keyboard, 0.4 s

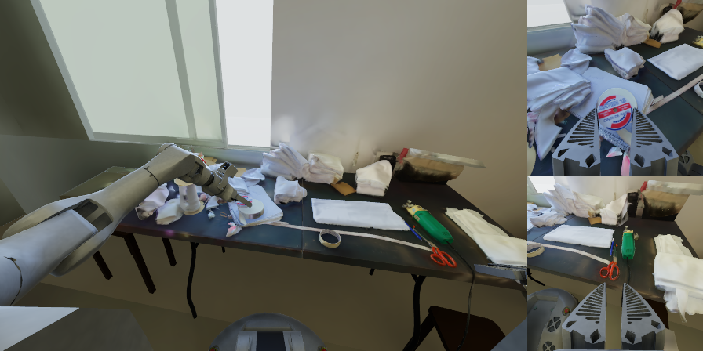R 671 508 383, -5 70 71, 100 0 7, 37. L -92 500 709, 41 75 51, 78 0 -62, 78. Base. Camera 592, 0 46 89, 100 0 0

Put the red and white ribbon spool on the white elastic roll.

R> x1 L> d23 f4 w24 x5
